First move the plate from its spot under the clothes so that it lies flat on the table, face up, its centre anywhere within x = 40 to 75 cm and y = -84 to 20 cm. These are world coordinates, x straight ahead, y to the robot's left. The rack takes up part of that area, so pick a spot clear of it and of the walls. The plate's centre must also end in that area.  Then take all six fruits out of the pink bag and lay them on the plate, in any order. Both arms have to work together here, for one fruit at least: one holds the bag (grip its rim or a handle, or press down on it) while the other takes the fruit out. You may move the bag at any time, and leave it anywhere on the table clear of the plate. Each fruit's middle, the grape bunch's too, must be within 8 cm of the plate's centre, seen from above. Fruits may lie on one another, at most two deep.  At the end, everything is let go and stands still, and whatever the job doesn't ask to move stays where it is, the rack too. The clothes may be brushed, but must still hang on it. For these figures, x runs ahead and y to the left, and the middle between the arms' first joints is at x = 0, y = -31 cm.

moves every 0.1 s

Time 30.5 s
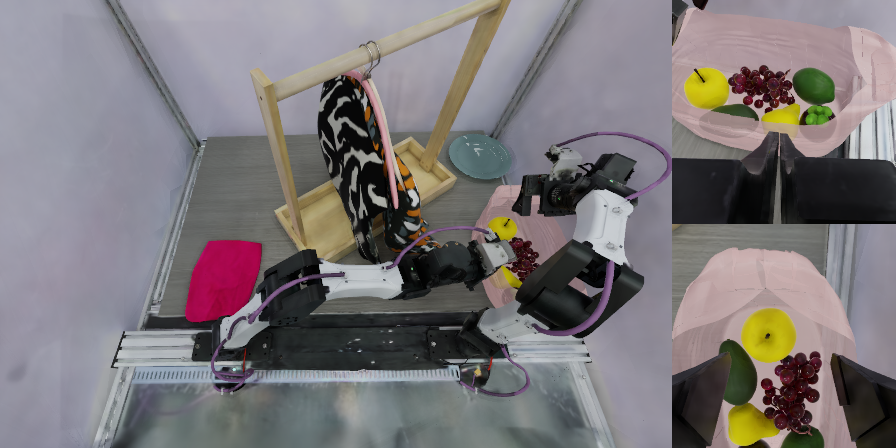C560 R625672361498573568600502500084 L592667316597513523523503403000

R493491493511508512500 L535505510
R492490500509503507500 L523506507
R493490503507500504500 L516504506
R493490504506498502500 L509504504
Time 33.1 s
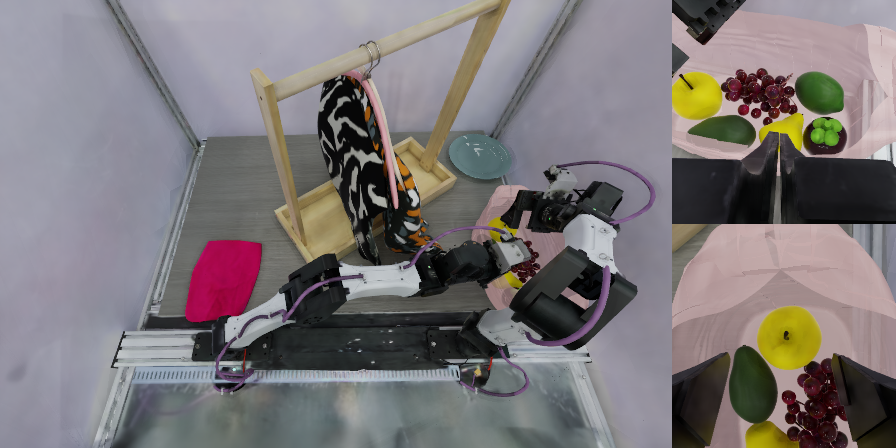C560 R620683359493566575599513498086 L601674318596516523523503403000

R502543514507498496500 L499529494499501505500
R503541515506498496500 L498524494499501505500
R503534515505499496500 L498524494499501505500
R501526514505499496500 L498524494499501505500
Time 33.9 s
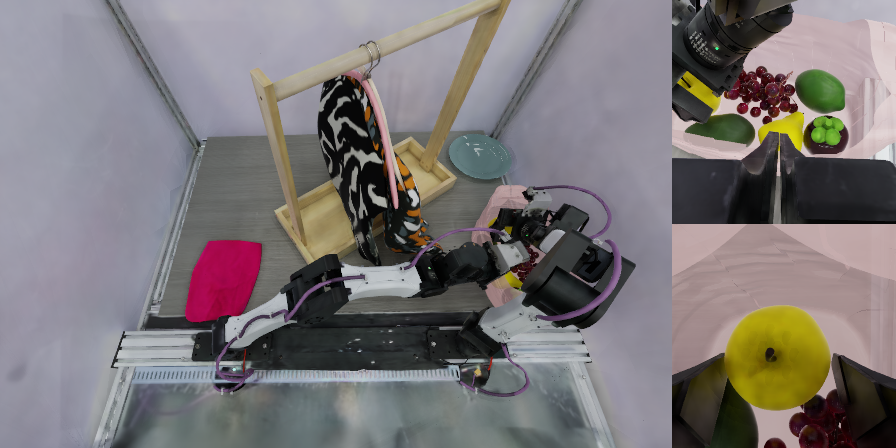C560 R620703361493563578599510500086 L601675318596516523523503403000

R499503506 L497523495499501506500
R499501505 L497523496499500506500
R498502504 L496522497499500505500
R497502503 L496522497498500506500
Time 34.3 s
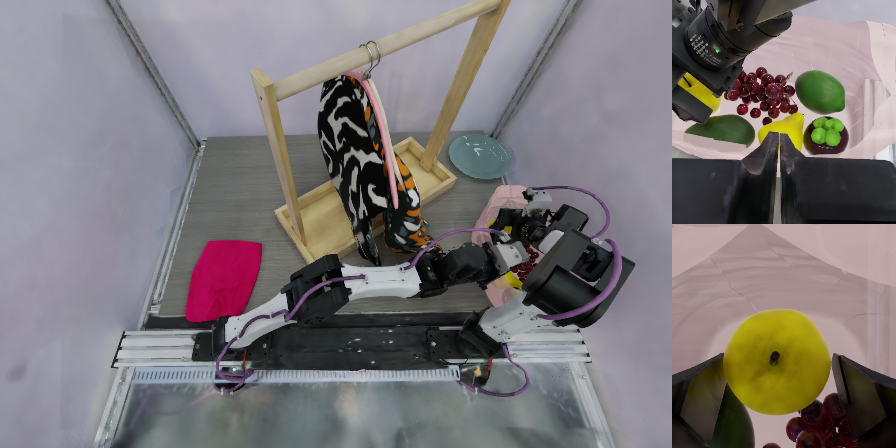C560 R621703362494561579600508501086 L601675318596514523523503403000

R497503503 L496521497498500506500
R497503502 L497520497498500506500
R498503501499500501460 L497520497498500507500
R499502500499500501460 L497519497498500506500
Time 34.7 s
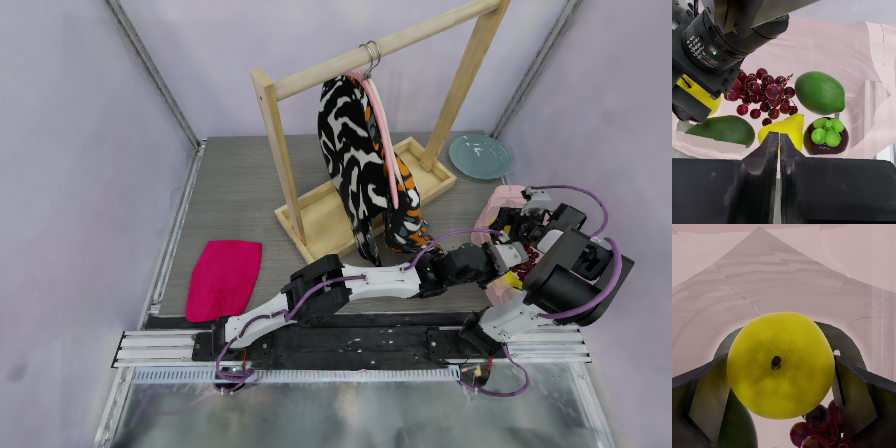C560 R620703363494561579600509501078 L601676318596514523523503403000

R500502500499500500460 L497519497498500506500
R500502499499500500460 L497519497498501506500
R500501499499500500460 L497519497498501506500
R500501499499500500460 L497518497498501506500
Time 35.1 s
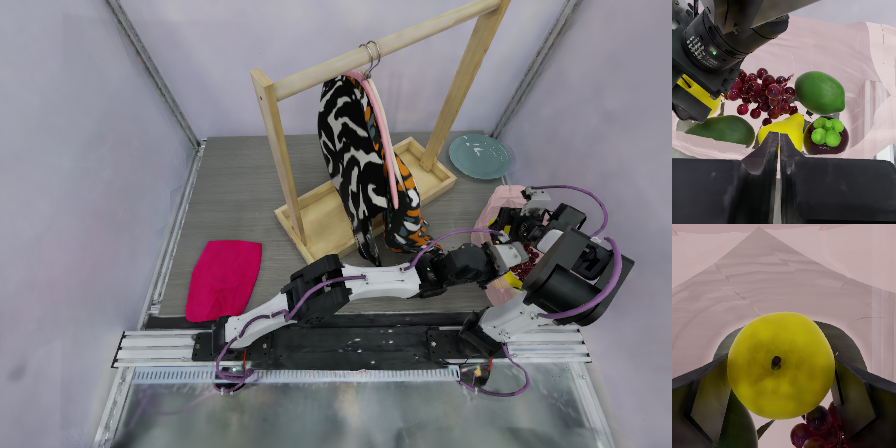C560 R620704363494561579600509501076 L601676318596514523523503403000

L497518497498500506500
L497518498498500506500
L497518498498500506500
L497518497498501506500
L497519497498501506500
L497518497498501506500
L497518497498500506500
L497518498498500506500
R500497499 L497518498498500506500
R501492499 L497518497498500506500
R502480498 L497518497498501506500
R503468497 L497518497498501506500
R504451496 L497518497498501506500
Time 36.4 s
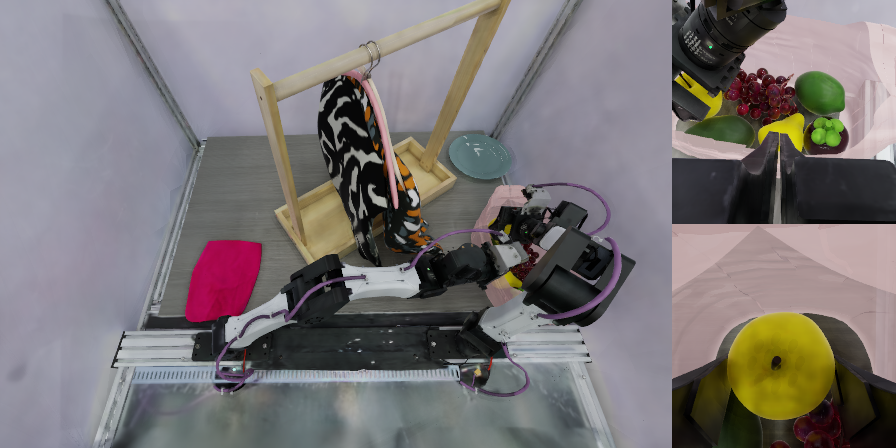C560 R620702362492565576599513500076 L601676318596514523523503403000

R507436497504500498490 L497518497498500506500
R509427498506500497490 L497518497498500506500
R507427496505499497490 L497518498498500506500
R504431495504499499490 L497518497498501506500
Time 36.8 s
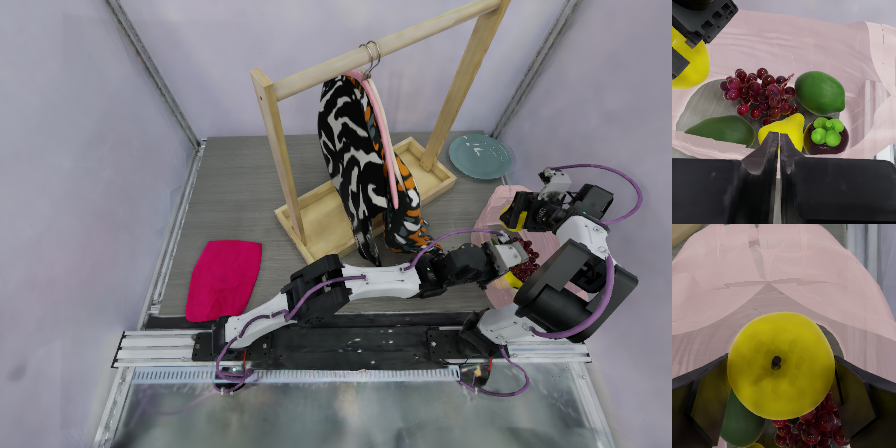C560 R622684362495564577599510499076 L601676318596514523523503403000

R501433495503498500490 L497518497498501506500
R499431502504499500490 L497518497498501506500
R498429508506500499490 L497518497498500506500
R497438524509503499490 L497518498498500506500
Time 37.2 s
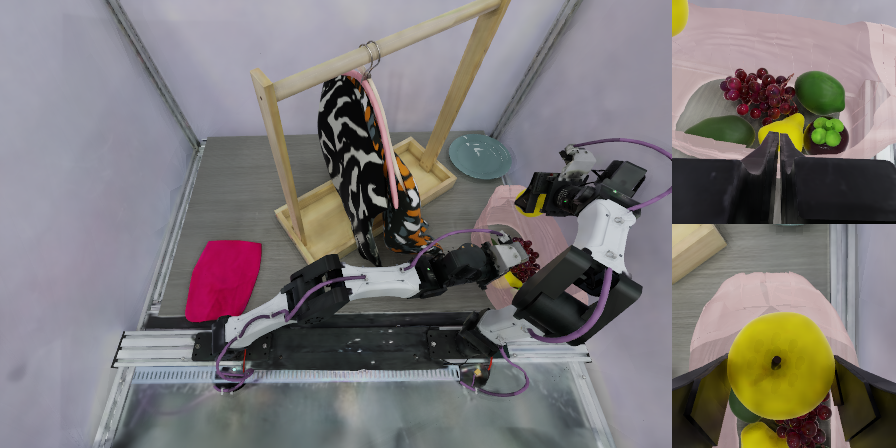C560 R624666364496562578600509498076 L601676318596514523523503403000

R497450536511507499490 L497518498498500506500
R497468550513511499490 L497518497498501506500
R503479560516514498490 L497518497498501506500
R511480569520517496490 L497518497498501506500
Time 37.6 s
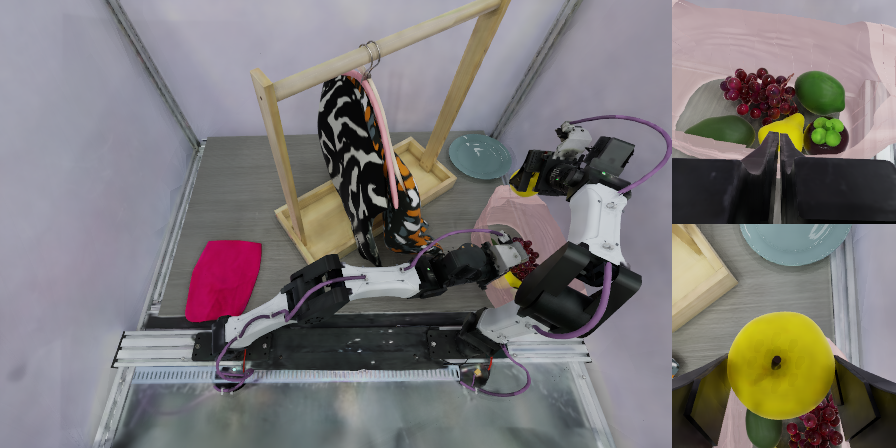C560 R621661377500559581599509493076 L601676318596514523523503403000

R515477574523519495490 L497518497498500506500
R517475569523518495490 L497515498499500506500
R517473562523517495490 L497511498499500505500
R517468547521514495490 L497501497499501503500
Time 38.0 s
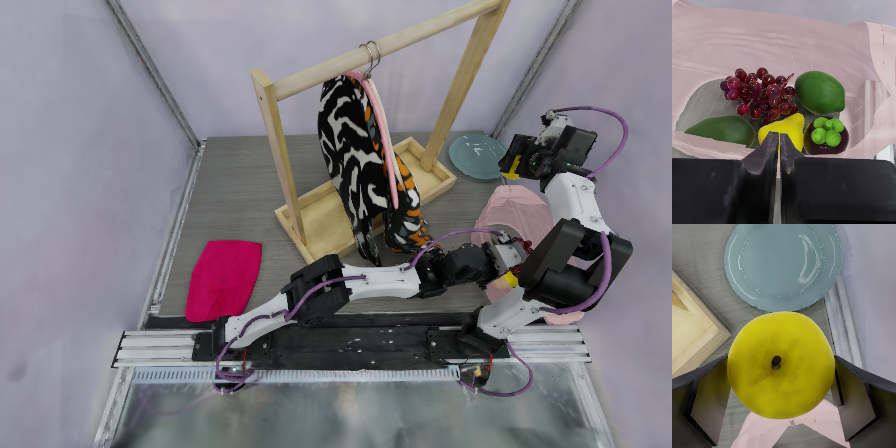C560 R622666395513552585598508480076 L601676318596514523523503403000

R516461537520511494490 L497491497499501501500
R514457525518507494490 L497480497500501500500
R512458518516505495490 L497469498500500498500
R509463513514503496490 L497463498501500497500
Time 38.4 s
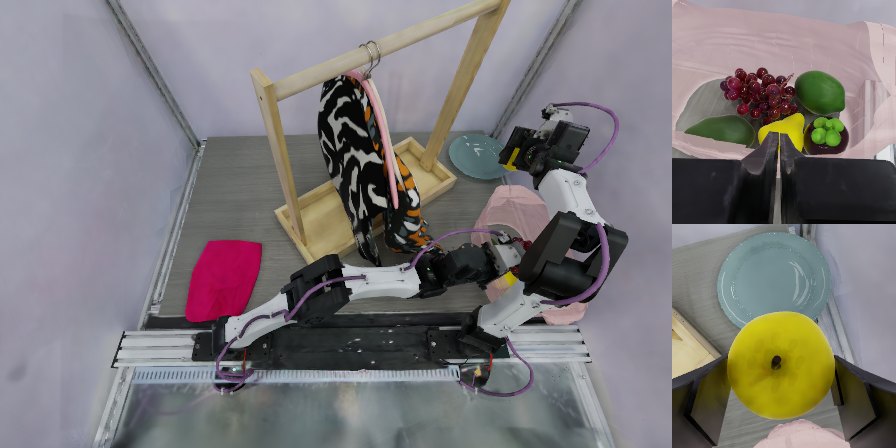C560 R624663400519546587596508475076 L601676318596514523523503403000

R507467510512502496490 L497456498501500496500
R506468510512501497490 L497454497501501495500
R505469509511501497490 L498452497501501494500
R505471508510500497490 L499452497501501493500
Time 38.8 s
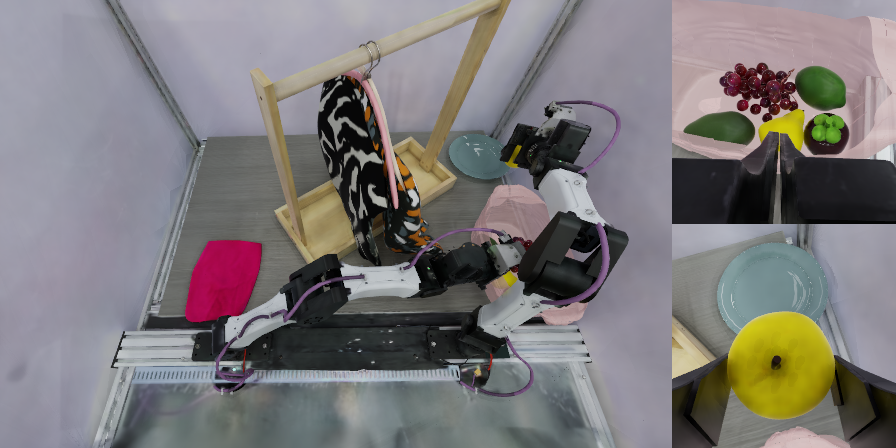C560 R625661401521542588596508474076 L600676318596517523523503403000

R504475506508500497490 L499453498501500493500
R503482503506500498490 L499453498502500493500
R502489500503500499490 L499453498502500493500
R501494498 L500453498502501492500
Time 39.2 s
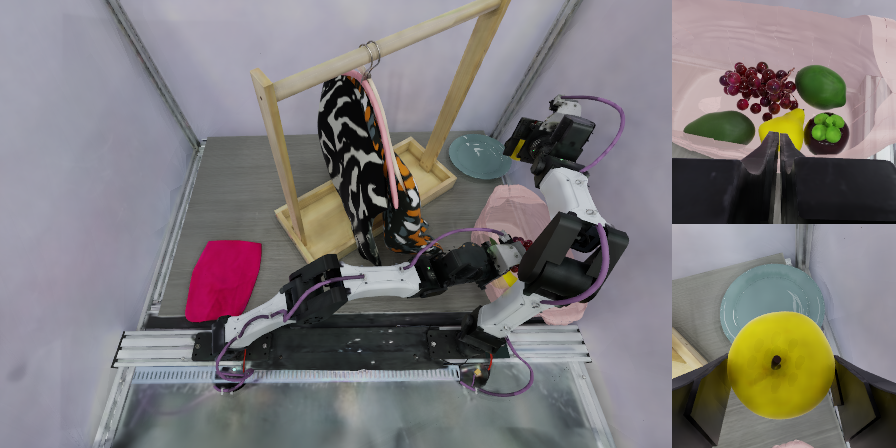C560 R625657403522537590596507474076 L600676318596517523523503403000

R500495497 L500453497502501492500
R499496497 L500454498502501492500
R499497498 L501456498502500491500
L503457499502500490500
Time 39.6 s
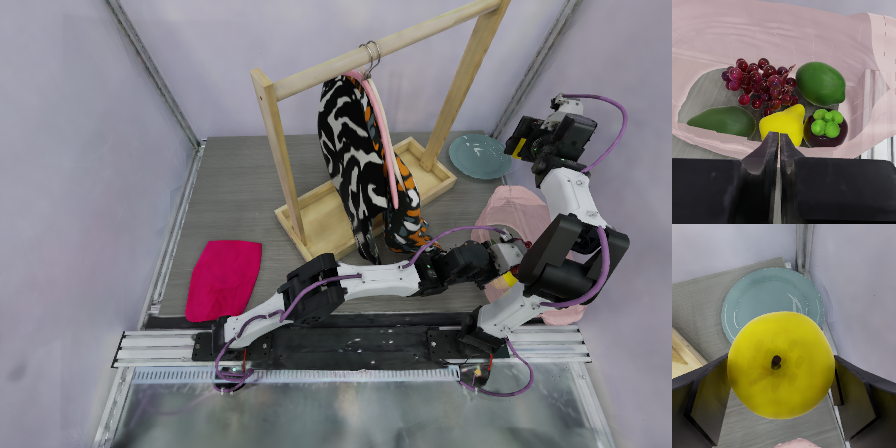C560 R625655403522536591596507474076 L599674318595520523523503403000

R499503499 L504459500502500489500
R499504499 L504465501502500490500
R499504499 L503475502502500492500
R499504499 L503486502501500494500
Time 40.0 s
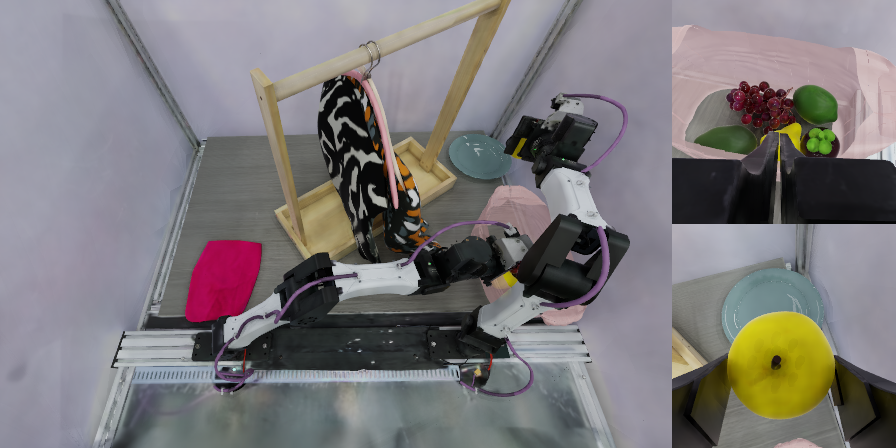C560 R625654403522536591596507474076 L600665317596513523523503403000

R499504500 L502496502501500497500
R499504500 L502501501
R500503500 L501504501
R500503500 L500506501
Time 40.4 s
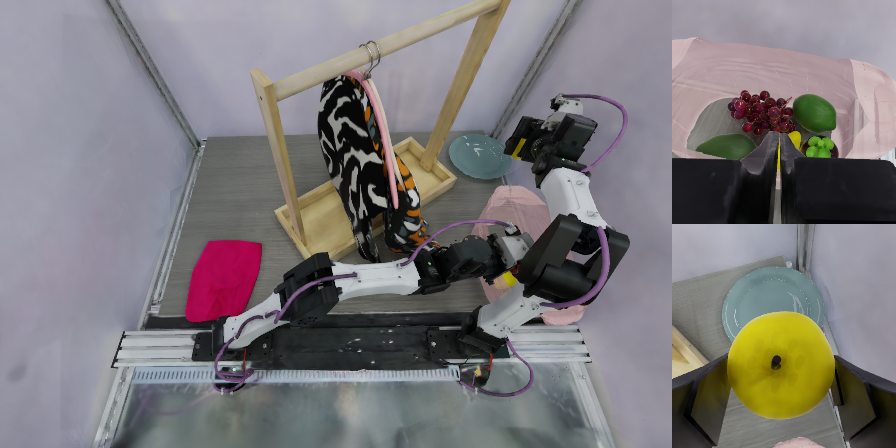C560 R625655403522536591596507474076 L600663317597510523523503403000

R501502500 L500506501
L500507501
L500507501
L500507501
L500507501
L500506501
L500506501
L500506501
L496503500
L492500498
L479492495
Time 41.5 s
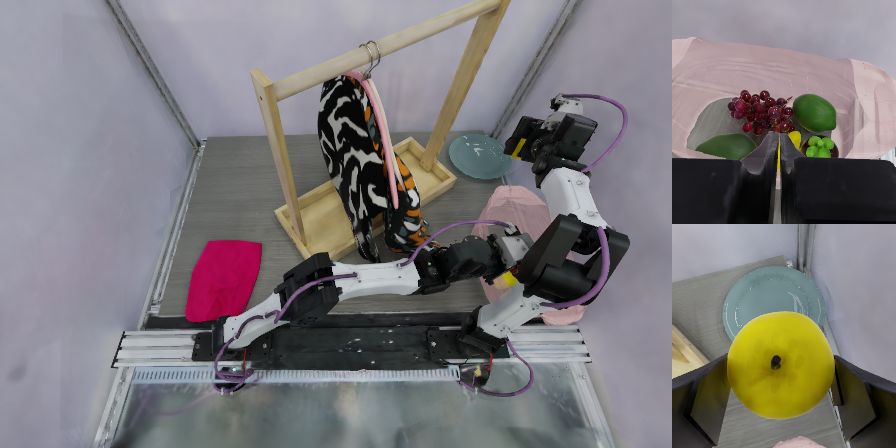C560 R625655403521536591596507474076 L600665317597511523523503403000

L467483491500500500500
L453468487
L447452485501500494500
R500505507 L440453482501501495500
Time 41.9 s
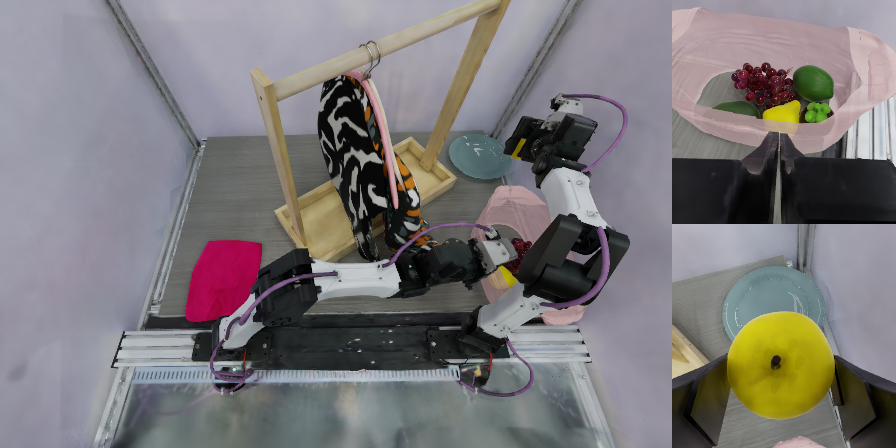C560 R625655403521536591596507474076 L586662314596516523523503403000

R501508514501500499490 L436465479500501497500
R502517533 L431481477500502500500
R503525549502501498490 L428493475499502503500
R502529566503501497490 L426499475499502505500
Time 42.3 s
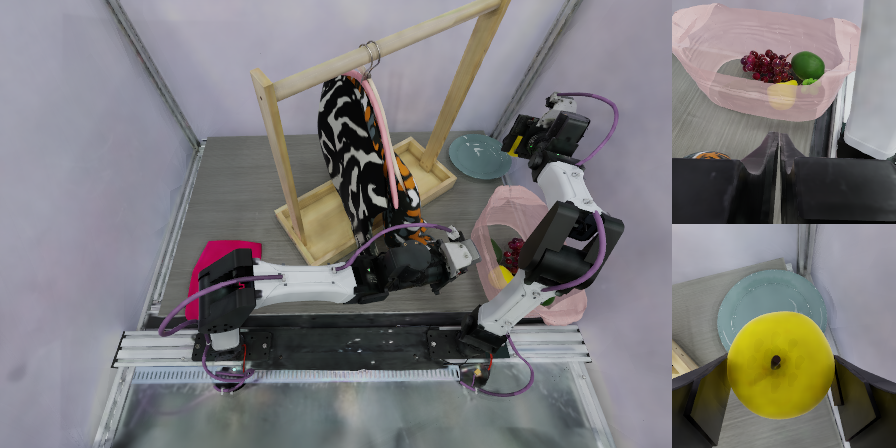C560 R627661412521537590597507475077 L564655309596516523522503403000

R500530573504502497490 L425500476499502505500
R501527574505502496490 L423505479498501508500
R503523573507503496490 L421513481497500511500
R504522568507504496490 L422522484496499514500
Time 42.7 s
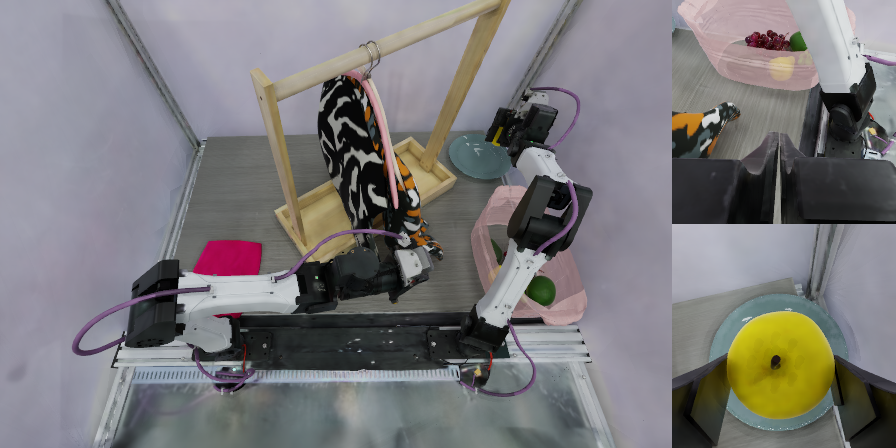C560 R628673435521536591597505476077 L540650303596518522522503402000

R503522563506504497490 L422531487496498516500
R503527553505503498490 L432535490496498517500
R502532544503503499490 L440537493496498517500
R502540531 L457535495496498515500
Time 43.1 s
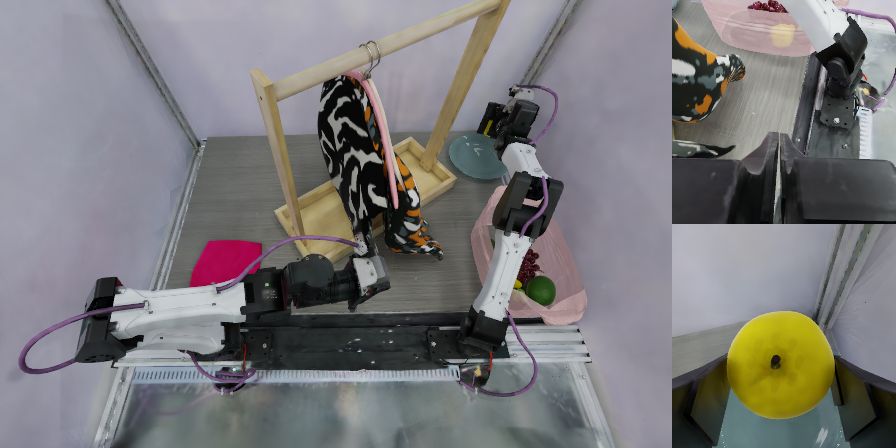C560 R630682452523530593597503475077 L521650299595524522522503402000

R502546525 L467535498496498514500
R499544515 L480532501497498512500
R497538510 L487529502497498510500
R495527505 L491525502498498508500
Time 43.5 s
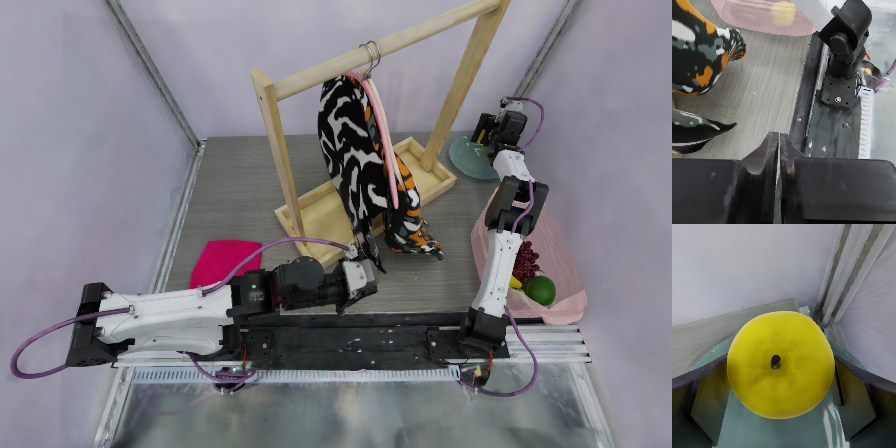C560 R631697456523534591596504474077 L516653298593530522522503402000

R495515506503501499490 L493522502498498507500
R495507506504501499490 L493520503498498506500
R494507505503501499490 L494519503498499506500
R494509503 L494517502498499505500
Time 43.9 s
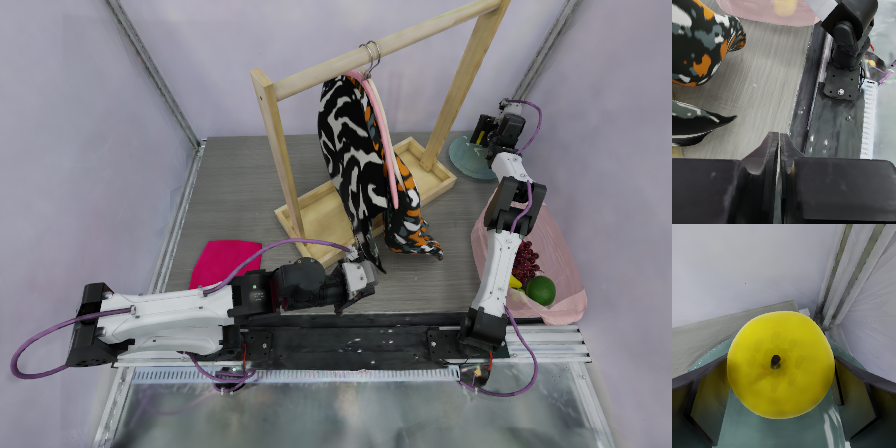C560 R632697457524531592597503474077 L515657299592533522523503403000

R493511502 L496511502499499503500
R493511501 L499506500
R493510501
R493511501
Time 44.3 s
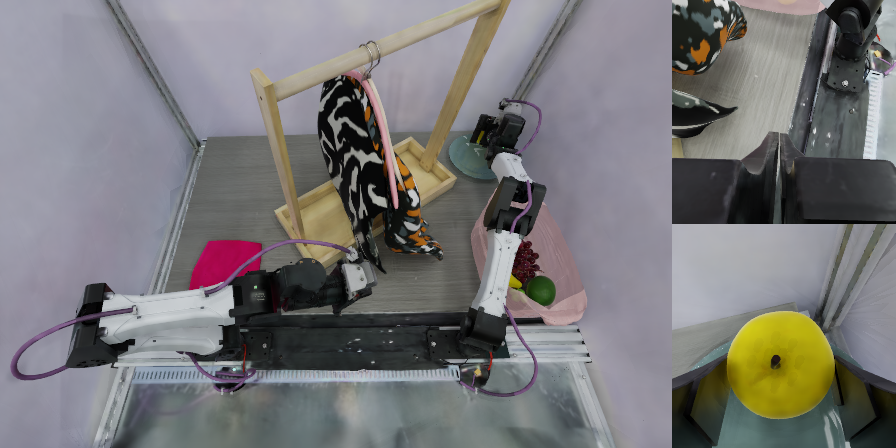C560 R632697457524530592597503474077 L514659299591536522523503403000

R493512501 L501498500
R494512500 L501498500
R495511499 L501498500
R499507499 L501498500
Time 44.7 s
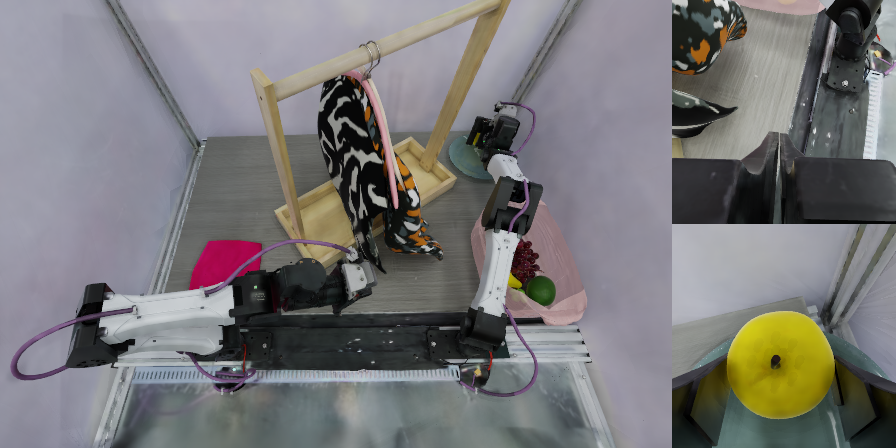C560 R629700458524531592596503474077 L514659299591536522523503403000

R502501499
R503500499 L501498500
R502500499
R502500499
R502500499
hold
R502500499
R502500499
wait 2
R501500500500500500514
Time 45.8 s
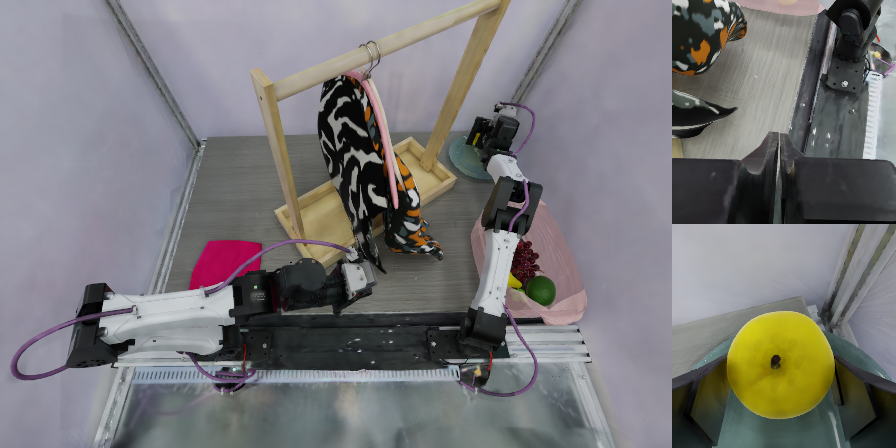C560 R629700458524530592596503473077 L514659299591536523523503403000

R500500500500500500510
R500500500500500500509
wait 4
R500493500
R500487499
R499471497
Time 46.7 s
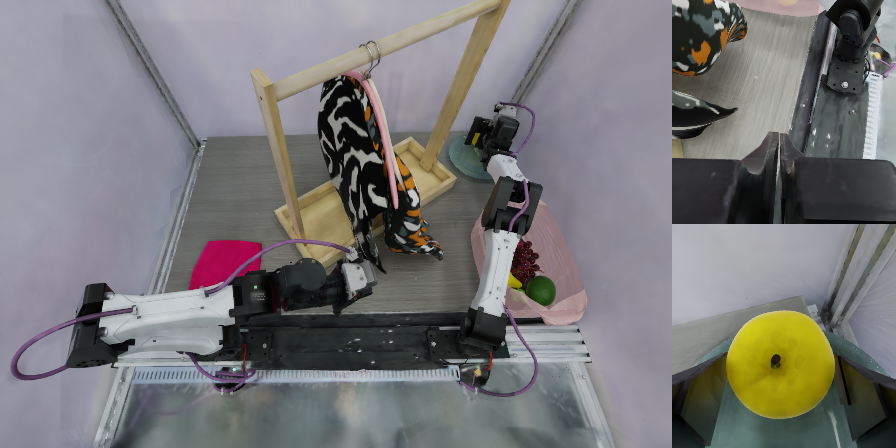C560 R629700458524531592596503473085 L514659299591535523523503403000

R499454496
R497436486499499500500
R497414479500498500500
R494404461499495501500
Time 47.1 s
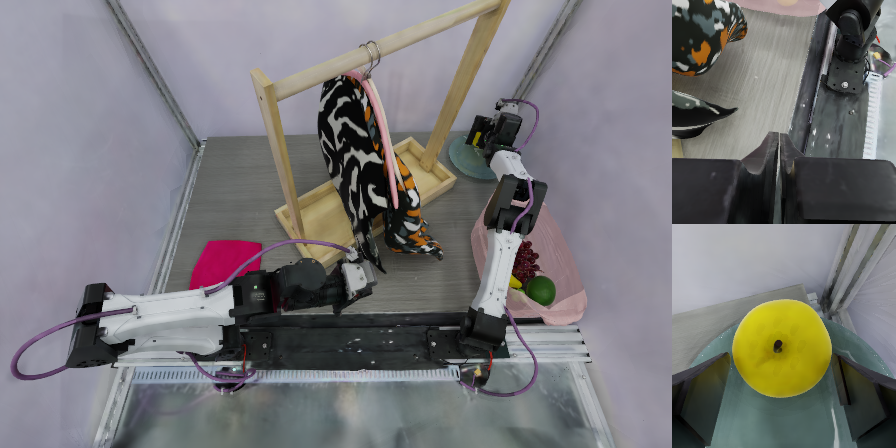C560 R628695453523537590596504473085 L514659299591535523523503403000

R493407447497492501500
R492425432493489502495
R491442426490487503495
R487457423487486503494
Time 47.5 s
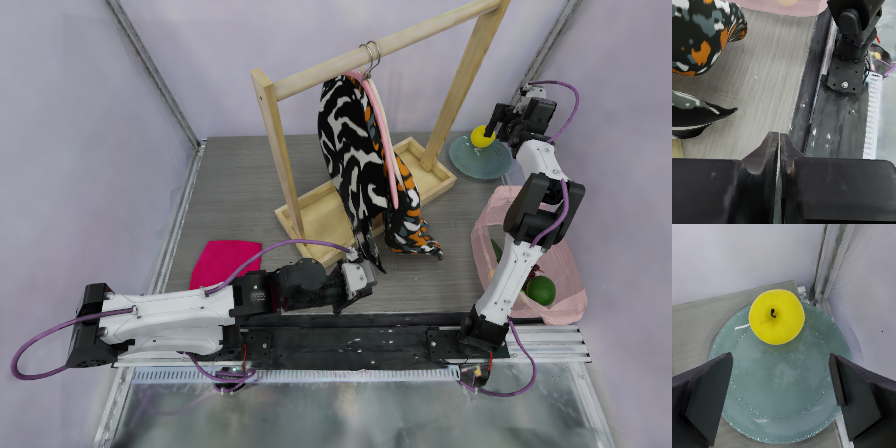C560 R628672435517542589598506479081 L514659299591535523523503403000

R483464422485484504500
R479469420484483504495
R478471417484483504500
R476481413484483505500
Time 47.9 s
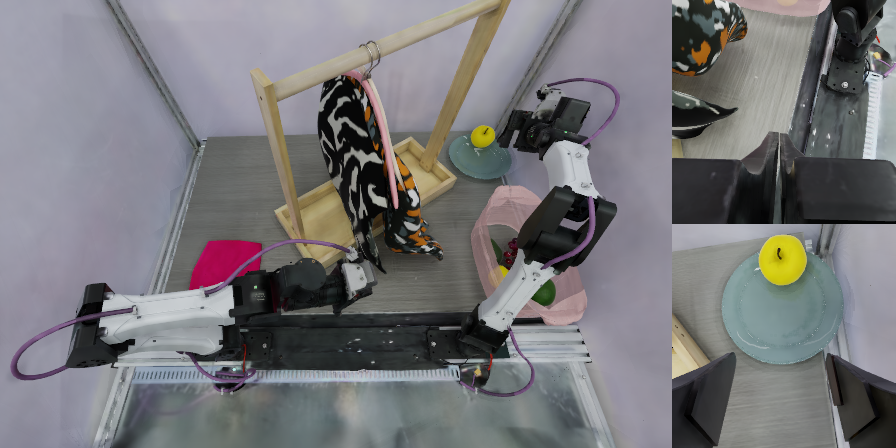C560 R626664413506554584599508488076 L514659299591535523523503403000

R475489410483482505500
R474500410483482506500
R473507410483481506500
R473512410484481506500
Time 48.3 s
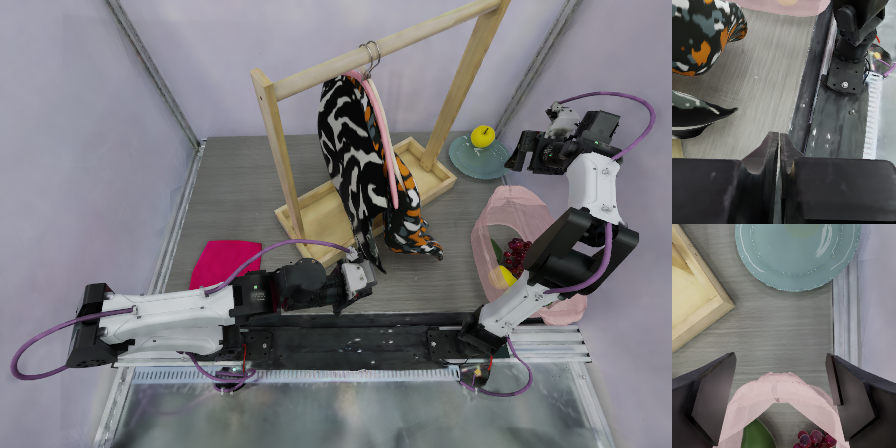C560 R622664388494566575599511497076 L514659299591535523523503403000

R472512410484481507500
R474510412485481507500
R475508414486481507500
R475507423488482507500
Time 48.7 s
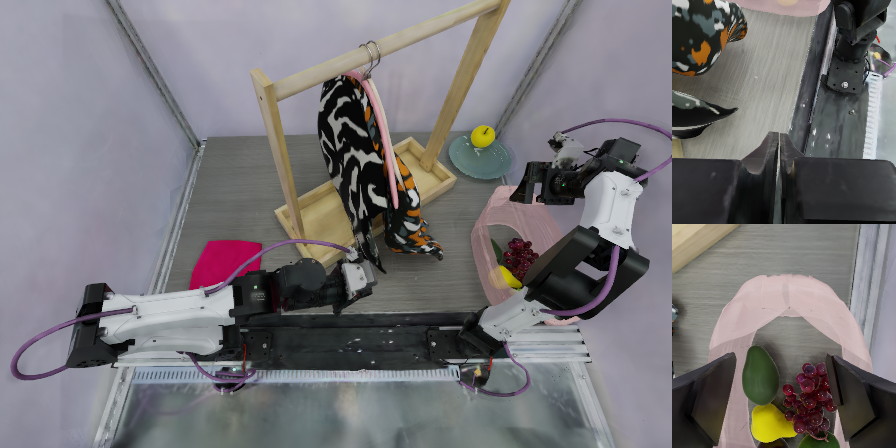C560 R620669363484576563599516506076 L514659299591535523523503403000

R475506431489483507500
R476502449492485507500
R477499463495488506500
R479496477497490506500
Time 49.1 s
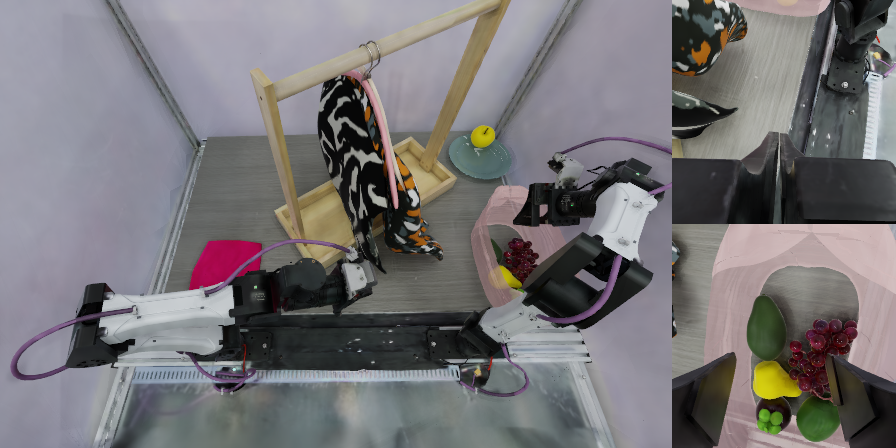C560 R619671350477581554597519513076 L514659299591535523523503403000

R481495485499493505500
R483493490501494505500
R485492492501496505500
R485492492501496505500
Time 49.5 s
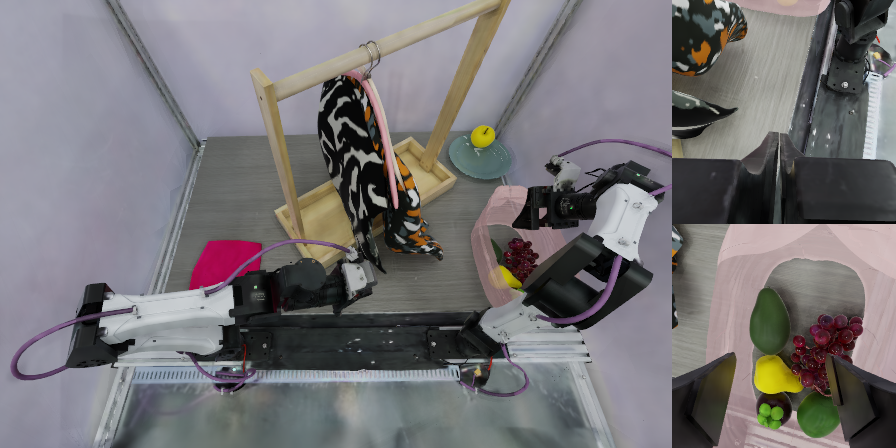C560 R617672348475581552597520516076 L514659299591535523523503403000

R485492493501497505500
R487492494501497504500
R490494495501498503500
R494497497
